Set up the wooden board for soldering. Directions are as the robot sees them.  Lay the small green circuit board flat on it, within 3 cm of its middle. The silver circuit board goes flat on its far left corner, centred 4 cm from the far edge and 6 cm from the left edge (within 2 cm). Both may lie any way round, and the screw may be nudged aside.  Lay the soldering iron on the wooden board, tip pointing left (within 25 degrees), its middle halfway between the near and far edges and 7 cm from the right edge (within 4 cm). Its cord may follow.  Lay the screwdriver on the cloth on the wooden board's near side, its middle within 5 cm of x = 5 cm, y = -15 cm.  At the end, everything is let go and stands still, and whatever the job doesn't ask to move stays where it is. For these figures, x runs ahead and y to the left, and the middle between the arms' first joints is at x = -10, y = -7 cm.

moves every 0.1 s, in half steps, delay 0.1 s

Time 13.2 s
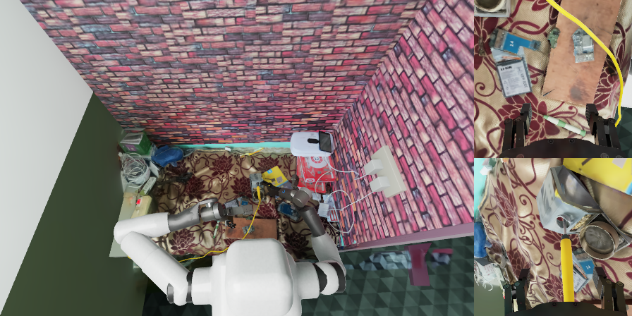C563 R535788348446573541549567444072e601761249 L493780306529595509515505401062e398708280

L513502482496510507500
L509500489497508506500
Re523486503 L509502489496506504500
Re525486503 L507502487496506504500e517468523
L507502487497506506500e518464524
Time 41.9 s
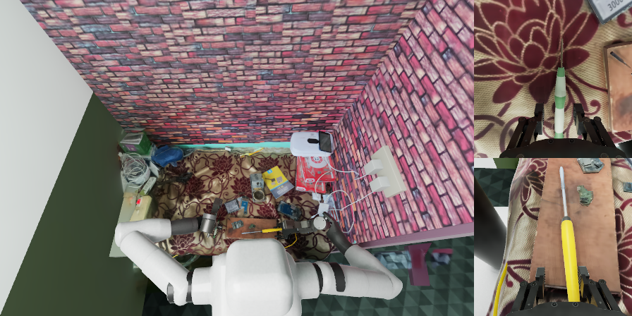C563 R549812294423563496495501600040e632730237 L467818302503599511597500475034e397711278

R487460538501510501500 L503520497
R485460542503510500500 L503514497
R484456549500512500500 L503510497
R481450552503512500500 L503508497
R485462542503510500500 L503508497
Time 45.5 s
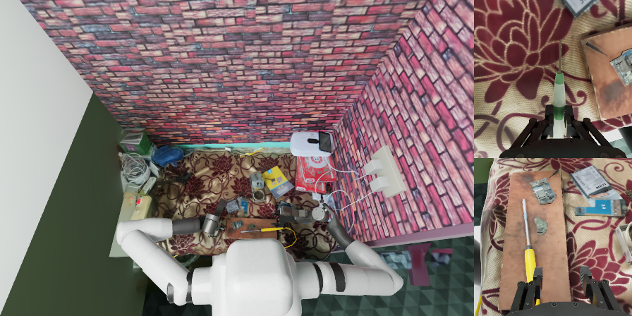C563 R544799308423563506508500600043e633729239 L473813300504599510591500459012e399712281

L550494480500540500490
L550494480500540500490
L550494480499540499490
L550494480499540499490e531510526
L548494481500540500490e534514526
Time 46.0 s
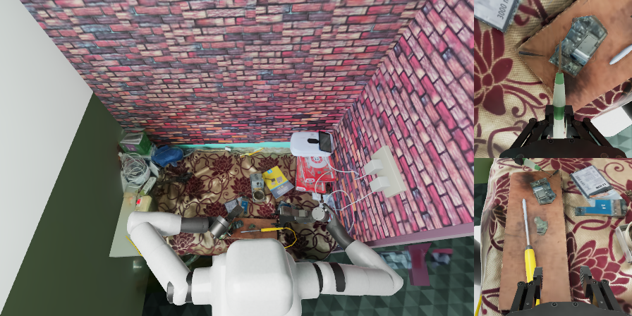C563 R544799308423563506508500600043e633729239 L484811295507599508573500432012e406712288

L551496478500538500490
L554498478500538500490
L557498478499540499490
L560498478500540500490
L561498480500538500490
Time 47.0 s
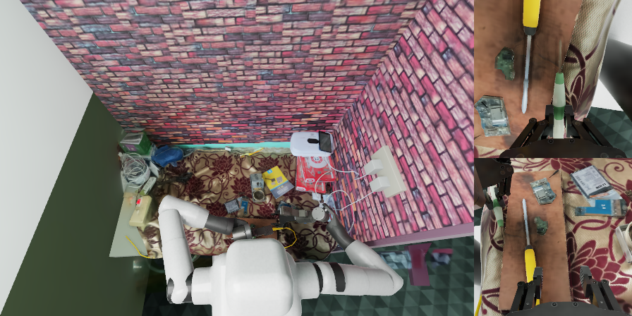C563 R544799308423563506508500600043e633729239 L512810284511599502517500401012e435716304

L550506480500526500490
L548514481500522500490
L546520481500520500490e569494511
L546520481500520500490e571488510
L523512495501512501490
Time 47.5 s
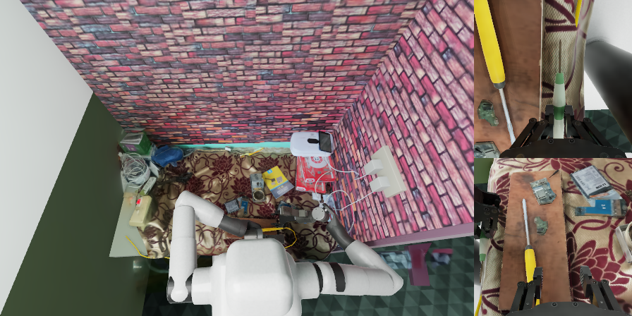C563 R544799308423563506508500600043e633729239 L524813279512599499498499400012e448715307

L510518499
L504526501
L506528497
L506522497
L504520496
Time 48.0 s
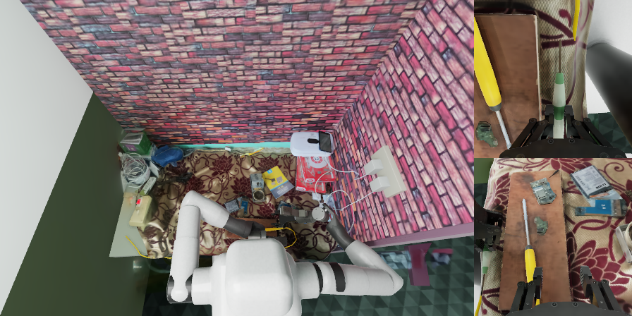C563 R544799308423563506508500600043e633729239 L527817279511599500495500400012e454716307

L501514499
L500514497
L500514497
L500518497
L499512499
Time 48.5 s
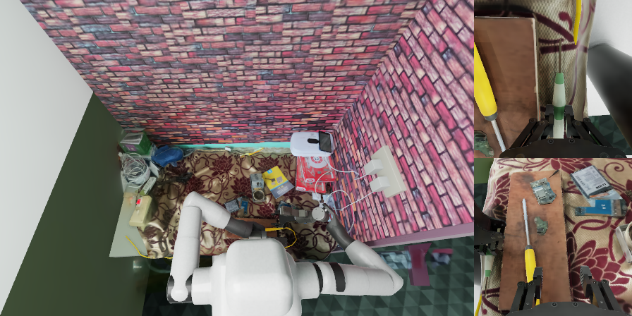C563 R544799308423563506508500600043e633729239 L528821279511599499495500400012e455718307

L499506499499502501514
L500502497499502501510
L500502500501500501508
hold
hold
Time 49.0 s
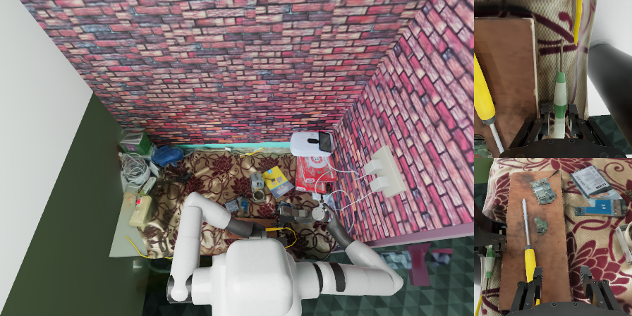C563 R544799308423563506508500600043e633729239 L528821279511599499494500400021e455718307

hold
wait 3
L497476503
L494450503
L481426515500500497509
L466418525500500497509
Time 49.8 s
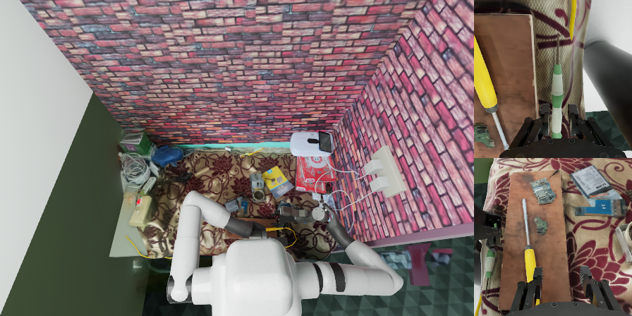C563 R544799308423563506508500600043e633729239 L526815278510599499494499400023e453715307

L454410533501500499516
L451406533501500499511e445396503
L470440524501500499507e469424502
L490476518
hold
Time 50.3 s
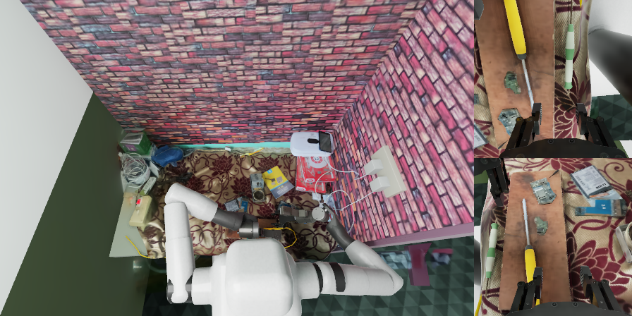C563 R544799308423563506508500600043e633729239 L518798284511599499494499400040e442698309

hold
hold
hold
hold
hold
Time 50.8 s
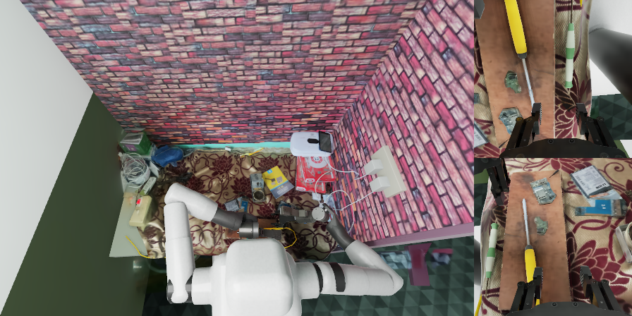C563 R544799308423563506508500600043e633729239 L517798284511599499494499400040e442698309

hold
hold
hold
hold
hold
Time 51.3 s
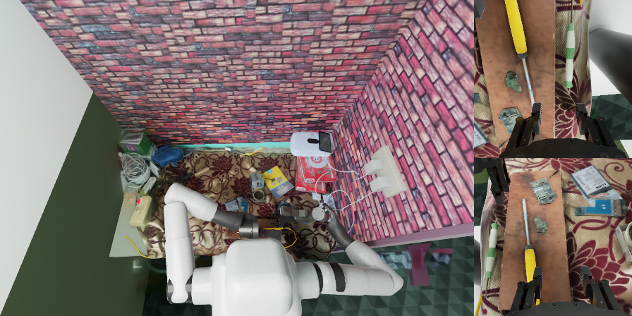C563 R544799308423563506508500600043e633729239 L517798284511599499494499400040e442698309

hold
hold
hold
hold
hold
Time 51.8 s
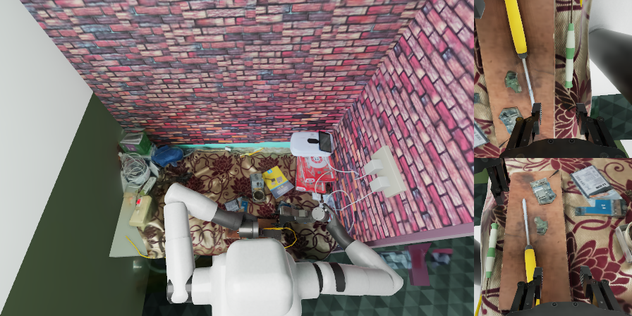C563 R544799308423563506508500600043e633729239 L517798284511599499494499400040e442698309

done
